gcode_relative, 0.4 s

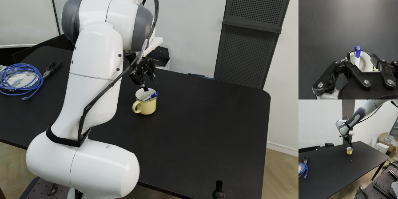R 613 39 138, -14 -48 -87, -96 27 0, 55. Camera -364 -272 922, 73 24 -64, 31 -95 0

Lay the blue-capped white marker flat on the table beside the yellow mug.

G91 G1 X-3.1 Y-8.3 Z-12.6 A-0.1 B0.3 C1.4 S41.6
